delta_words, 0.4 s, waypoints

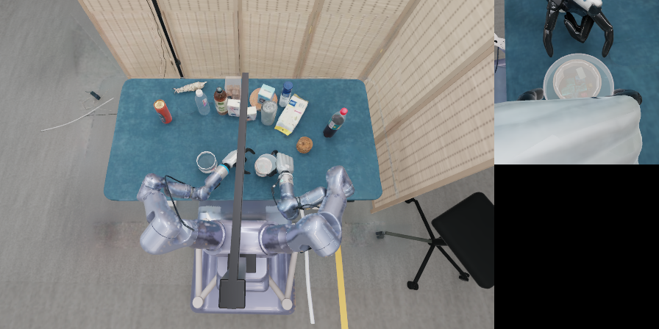R 115 1123 369, -65 75 15, 22 0 98, 96, tips -15 75 134, -22 158 138, -27 79 86, -39 82 70, -56 79 65. L 21 1160 390, 90 38 -21, 23 -1 97, 95, tips 14 76 133, 26 158 138, 30 80 88, 41 82 68, 57 79 64. Camera 1213, 0 95 31, 100 0 0

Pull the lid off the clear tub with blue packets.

R right 6 up 8 away 2 tipaway 0 open 5t500500500i500500500 L down 2 tipaway 0 open 6t500501500i500499500
